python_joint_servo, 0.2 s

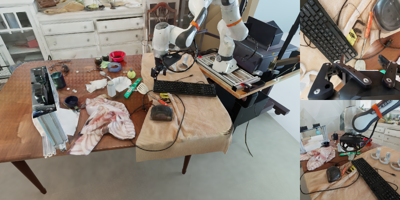R joints -4 26 12 -100 -7 125 81, 650 78 158, -2 0 -100, 94 34 -1, 83. Camera 1190 938 877, -36 -65 -67, -88 47 1
arm.servo_j([-0.068, 0.451, 0.209, -1.753, -0.129, 2.178, 1.420])
arm.gripper.move(0.083)

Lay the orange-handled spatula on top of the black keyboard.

arm.servo_j([-0.049, 0.522, 0.191, -1.669, -0.141, 2.172, 1.483])
